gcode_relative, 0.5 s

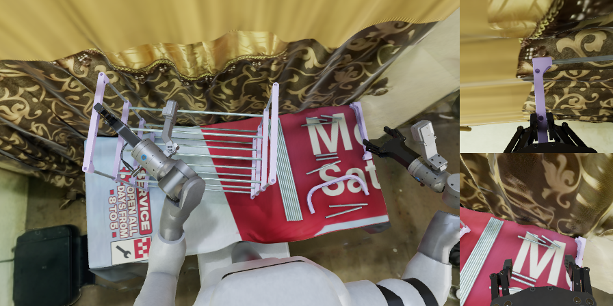R 369 -437 301, 77 29 -56, 37 -93 1, 72. L 490 313 501, 77 64 1, 0 0 -100, 13. Camera 197 44 1136, 22 -3 -98, -15 -99 0

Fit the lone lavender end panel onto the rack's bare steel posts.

T2 G91 G1 X0.3 Y0.4 Z-8.3 A0.0 B0.0 C0.0 S0.0
